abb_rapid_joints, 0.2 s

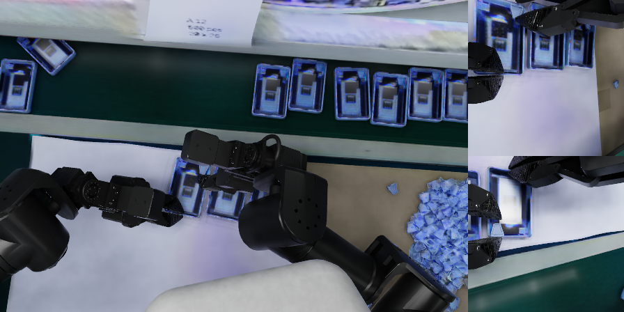R joints -18 -10 56 -118 50 72 79, 315 87 36, 6 50 -87, 99 -13 0, 25. L joints 14 61 -21 -134 -3 29 -59, 225 131 21, -8 -58 -81, -99 14 0, 2. Camera 185 18 953, 17 1 -98, 7 -100 0
T_ROB_R: MoveAbsJ [-18.2,-10.1,55.7,-117.8,49.9,72.0,78.6], vmax, fine, tool0;
T_ROB_R: g_MoveTo 24.7;
T_ROB_L: MoveAbsJ [13.9,61.1,-21.0,-134.3,-2.7,28.9,-58.5], vmax, fine, tool0;
T_ROB_L: g_MoveTo 1.8;

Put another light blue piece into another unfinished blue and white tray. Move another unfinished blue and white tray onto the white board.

T_ROB_R: MoveAbsJ [-18.0,-10.3,55.9,-118.3,50.2,72.1,78.5], vmax, fine, tool0;
T_ROB_R: g_MoveTo 0.0;
T_ROB_L: g_MoveTo 0.0;
